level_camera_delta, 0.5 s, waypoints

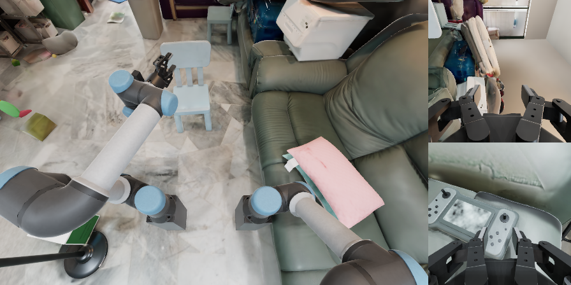R 521 964 -564, 18 75 -63, -93 -8 -36, 35. L -186 540 701, 43 -11 90, -2 -99 -11, 58. Camera 1494, 0 87 49, 100 0 0

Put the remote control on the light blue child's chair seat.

R503506472498500502501 L500500500500500500501
